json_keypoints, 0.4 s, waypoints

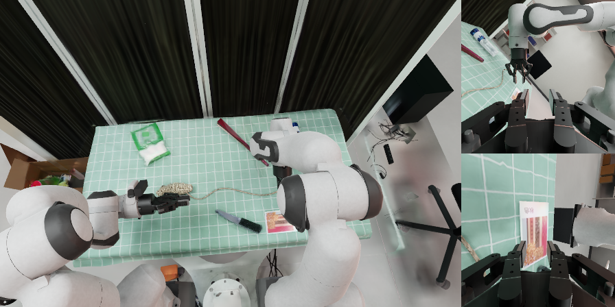R 354 -257 68, -76 -5 -65, -65 -4 76, 30. L 329 123 190, 6 -100 1, -64 -3 77, 30. Camera 51 -33 1179, 42 -2 -91, -4 -100 0
{"right": {"points": [444.3, -250.6, 146.3, 370.1, -255.6, 48.9, 337.3, -257.5, 86.9]}, "left": {"points": [322.2, 243.1, 189.5, 313.3, 122.5, 209.8, 345.2, 124.1, 171.1]}}

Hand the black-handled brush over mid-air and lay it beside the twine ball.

{"right": {"points": [449.3, -246.6, 174.3, 373.7, -251.9, 78.0, 341.5, -253.8, 116.5]}, "left": {"points": [322.2, 243.1, 189.5, 313.3, 122.5, 209.8, 345.3, 124.1, 171.0]}}
